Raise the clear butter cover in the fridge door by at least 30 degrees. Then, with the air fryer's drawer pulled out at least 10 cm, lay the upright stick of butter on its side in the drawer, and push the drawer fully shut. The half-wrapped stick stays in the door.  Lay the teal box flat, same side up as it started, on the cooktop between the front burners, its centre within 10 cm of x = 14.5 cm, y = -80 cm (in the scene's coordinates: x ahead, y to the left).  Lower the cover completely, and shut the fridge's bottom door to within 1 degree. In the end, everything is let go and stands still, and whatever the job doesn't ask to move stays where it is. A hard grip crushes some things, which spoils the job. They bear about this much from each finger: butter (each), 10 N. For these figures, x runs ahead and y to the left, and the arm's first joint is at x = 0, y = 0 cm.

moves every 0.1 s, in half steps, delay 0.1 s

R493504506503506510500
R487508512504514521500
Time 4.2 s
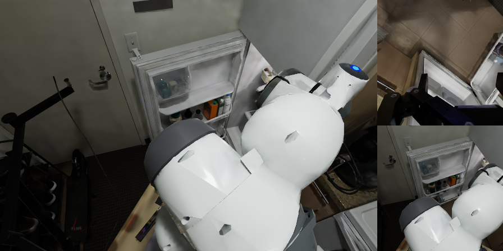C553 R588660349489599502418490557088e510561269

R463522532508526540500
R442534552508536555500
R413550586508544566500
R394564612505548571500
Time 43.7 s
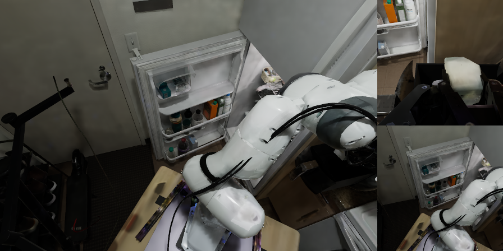C553 R665677359485561577597495522038e571577322

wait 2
R504528495494502498500
R503552493488502497500
R505588489481502494500
R505616487474500494500
R506626485466498493500
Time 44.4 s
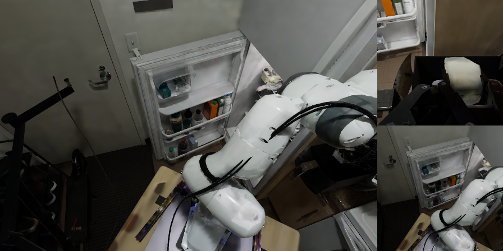C553 R665683357488566574598495521038e571578324

R507628483461498490500
R509608482453498489500
R509588482449500488500
R512572481444502488500
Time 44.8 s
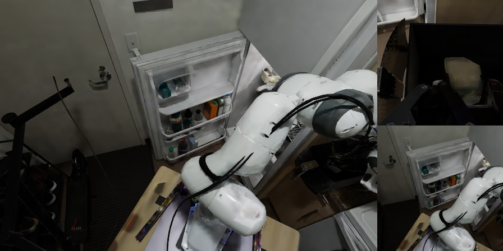C553 R666700355491580560597494522038e571582331

R512562481444504488500
R510560480444506490500
R511564479444506490500
R509562489457506493500e489540554
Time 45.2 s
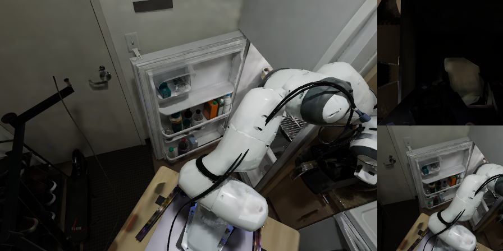C553 R666708353497593537597494524038e567584340

R508558497472504495500e501540539
R507552505487504499500
R507546509499504502500
R507542516506504502500
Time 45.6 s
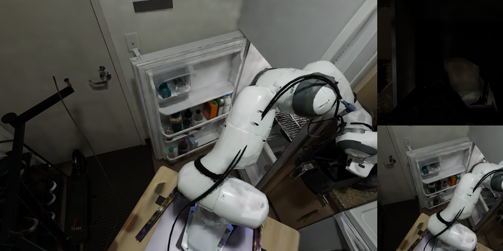C553 R665714353500597523597494524038e564588346

R510540523507504503500
R508536523509504504500
R508532518507504503500
R507530514507504503510
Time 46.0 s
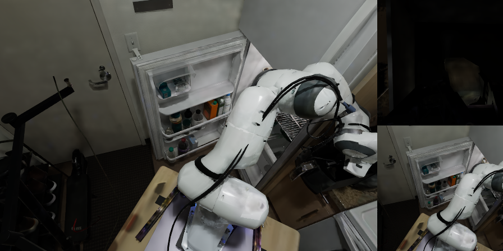C553 R665717355500597524597494524038e565589346

R508528512506504502510
R506528511506504502507
R504528510506504502500
R504528510506504502500
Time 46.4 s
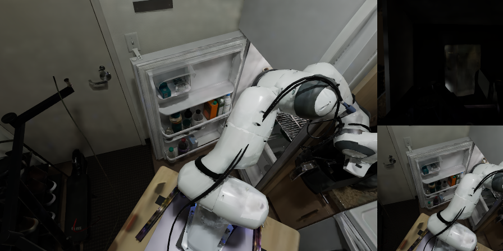C553 R666717355500597524597494523048e566589346

R503526508
R501522503
R500514500
R496506498
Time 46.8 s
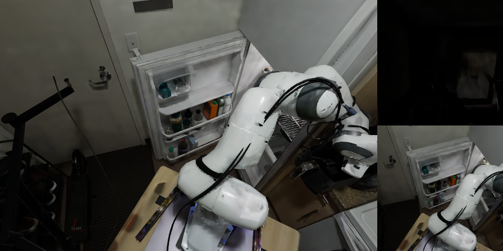C553 R667720356500597526598494521048e567591346

R496500500
R496494500
R497492501
R497490501
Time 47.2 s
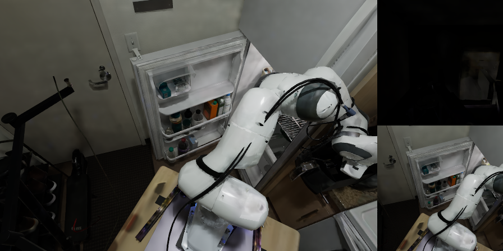C553 R667721356500597526598494521048e568592347

R497490501
R496490500
R496490500
R496490500
R496490500
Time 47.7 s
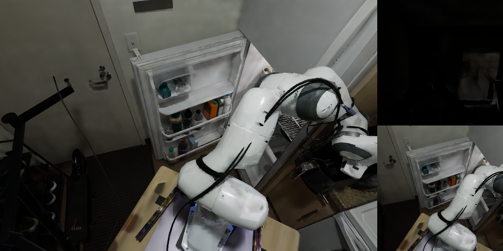C553 R666721356500597526597494522048e568592347

R496490498
R496492498
R496492498
R496492498
R498466499
R498440499
R499396497498500499500
R499362497494500500500
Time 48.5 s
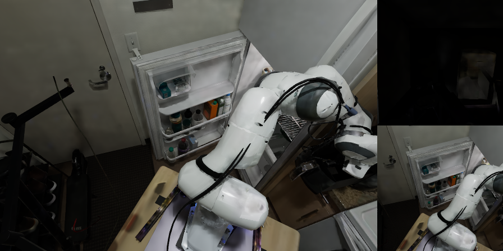C553 R667717356499596528597494522048e567590345

R473346493494500504460
R448342490494500509460
R398382476499496519460
R357422463502492527466
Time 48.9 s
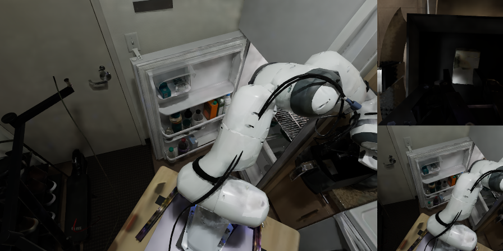C553 R664696355496596527597497526030e559579340

R328458456504490532475e435410400
R317478451504488534485e439418391
R318486458508484533495
R325488463511484531500
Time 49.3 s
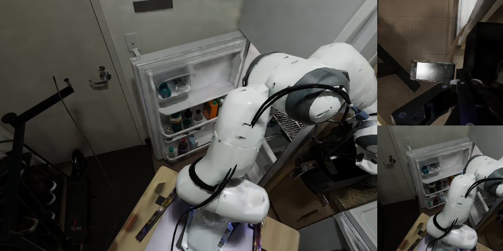C553 R640690349477593529593513533000e551568329

R343504471515482526500
R358522472517482522500
R412558482512486513500
R462588487504492506500
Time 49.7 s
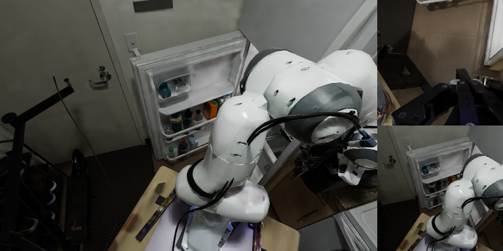C553 R615691345459585534587524544000e547562318

R527584498
R573576502493500497500
R614558506486506488500
R643540511482510482500
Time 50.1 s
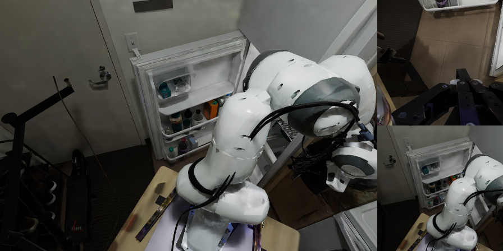C553 R612700345456582538585524547000e550565323

R664528517477518471500
R675524522474522463500
R689522523471530456500
R694522523469534453500e526550558
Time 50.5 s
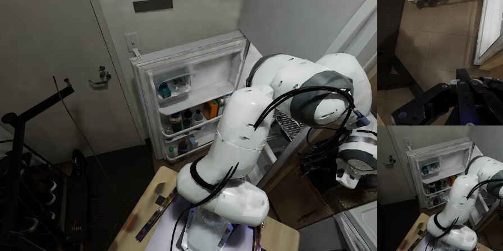C553 R628702348468588536590516541000e554570331

R685520523471532456500e527552561
R674520523472530458500
R650518520479524468500
R628516515484518476500
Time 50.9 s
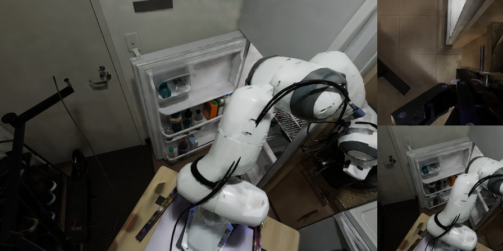C553 R648703351489595530596502529000e556574336

R612514511488514482500
R602514509491512485500
R598512510493510486500
R594512512495510487500
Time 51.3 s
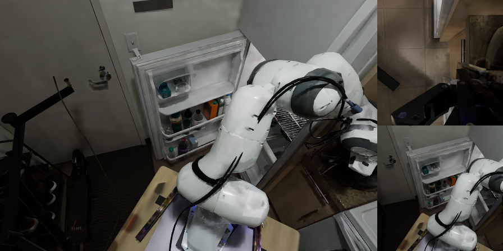C553 R658703353495596527597497526000e559578339

R580512511494510489500
R565512509495508491500
R551512508494508493500
R545512507494508493500
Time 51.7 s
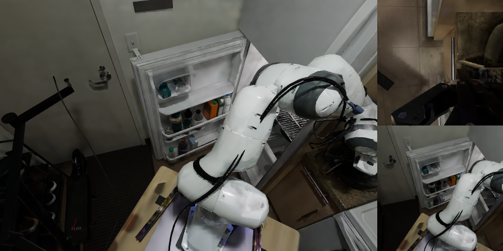C553 R664704353498596527597495525000e562581340

R540510508494508493500
R540510508496508494500
R536510506496506494500
R528510505495504496500
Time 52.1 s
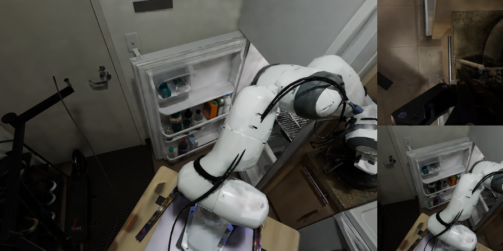C553 R666704354499596526597495524000e563582341

R523504503498504495500
R523498503498502495500
R523494503499502493500
R523494503499502493500
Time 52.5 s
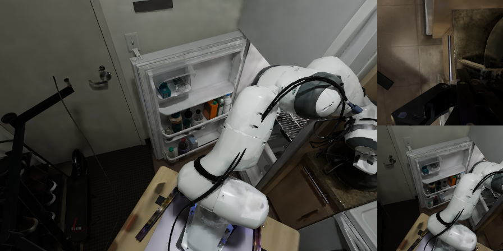C553 R666706354498597526597496523000e563583342

R497494497500500496500
R470492490
R435492480496486494540
R399490467493470491540
R370492454489442485540
R352490444485422479540
